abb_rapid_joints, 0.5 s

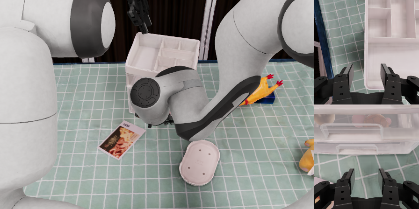R joints -2 26 36 -131 -89 147 74, 476 50 54, 50 -9 -86, -17 -99 0, 36. L joints -6 32 1 -75 -21 105 55, 698 106 273, -7 -34 -94, -99 17 1, 40. Camera -159 37 795, 69 2 -72, 4 -100 1
T_ROB_R: MoveAbsJ [-2.2,26.3,36.2,-130.9,-89.2,146.8,74.0], vmax, fine, tool0;
T_ROB_R: g_MoveTo 35.8;
T_ROB_L: MoveAbsJ [-6.2,32.2,0.7,-75.4,-21.1,104.5,55.4], vmax, fine, tool0;
T_ROB_L: g_MoveTo 39.9;

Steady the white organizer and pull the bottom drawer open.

T_ROB_R: MoveAbsJ [2.3,31.5,33.8,-126.3,-97.0,142.2,81.2], vmax, fine, tool0;
T_ROB_R: g_MoveTo 35.7;
T_ROB_L: MoveAbsJ [-6.7,32.9,0.3,-78.0,-21.4,107.9,55.6], vmax, fine, tool0;
